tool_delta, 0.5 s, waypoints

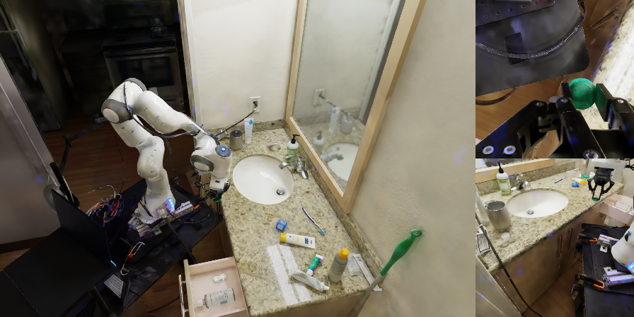R -108 1138 1049, -13 98 13, 82 3 58, 31. Camera 1211, 0 64 77, 100 0 0

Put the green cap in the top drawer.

R370369481495491576469
